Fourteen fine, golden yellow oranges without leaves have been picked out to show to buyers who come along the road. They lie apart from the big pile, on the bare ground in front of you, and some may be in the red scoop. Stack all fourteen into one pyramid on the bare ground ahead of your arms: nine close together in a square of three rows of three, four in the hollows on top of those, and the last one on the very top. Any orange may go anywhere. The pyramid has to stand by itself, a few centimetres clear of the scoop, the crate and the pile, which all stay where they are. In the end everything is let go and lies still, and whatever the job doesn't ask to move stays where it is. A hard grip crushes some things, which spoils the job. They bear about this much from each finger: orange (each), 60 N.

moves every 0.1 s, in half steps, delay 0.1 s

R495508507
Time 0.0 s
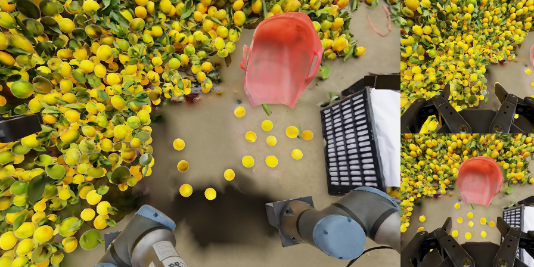C577 R607592304491588546598501518087 L423591275494587548599499513087

R480534525496500499500
R457572551492502502500
R435614572487502501500
R423654580483504500500
R415690577478504500500
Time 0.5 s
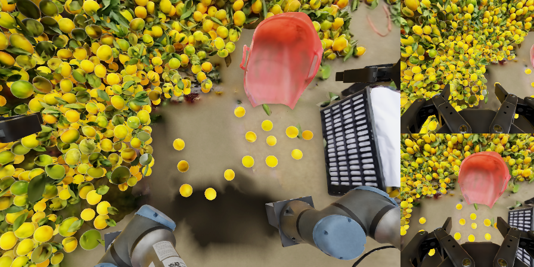C577 R597611315491591540599503516087 L423591275494587548599499513087

R413722566476504500500
R419746543477504498500
R431762518475506497500
R448766488475506497500
R464760460473508496500
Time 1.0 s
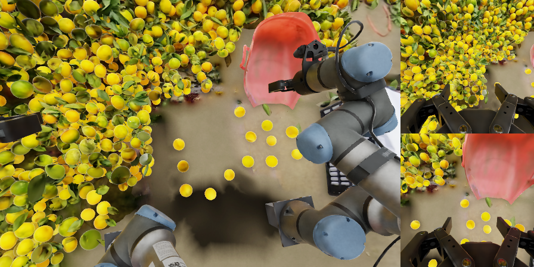C577 R580666324493597522599505511087 L423591275494587548599499513087

R484742435476506496500
R501718418477508494500
R514686410479506495500
R521652410480506494500
R524616419485504494500
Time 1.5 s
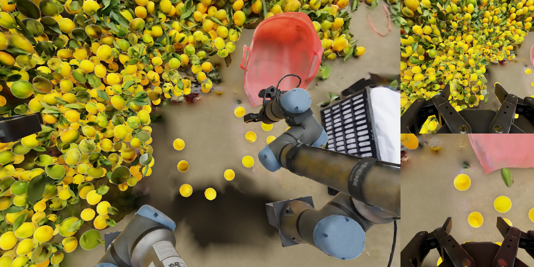C577 R580711308497600507600502505087 L423591275494587548599499513087

R520584436489504495500
R513550460494504498500
R505522482
R501504496
hold
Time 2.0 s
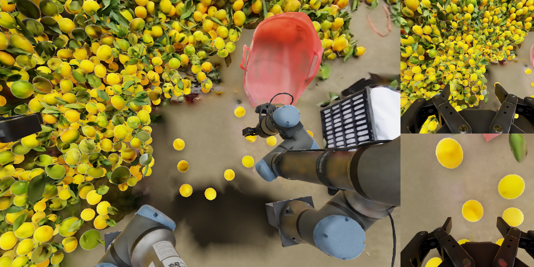C577 R583725298500600500600500502087 L423591275494587548599499513087

hold
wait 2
R500512500500498500485
R500524500500498500485
R500534500500500500486
R500534500
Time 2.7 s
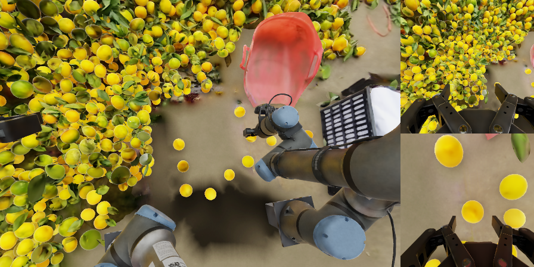C577 R583729298500600500600500503072 L423591275494587548599499513087

R500528500
R500528500
R500530500
R500534500
R501534498
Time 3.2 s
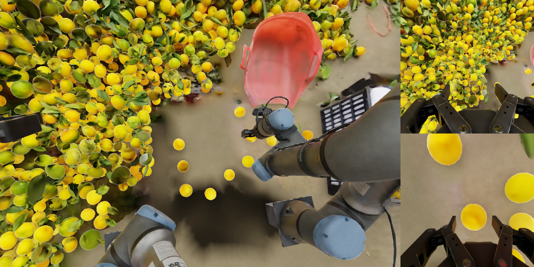C577 R583736298500600500600500502072 L423591275494587548599499513087

R500528500
R501516498500500500460
R500506500500500500460
R501502498500500500460
R501502498498500499460
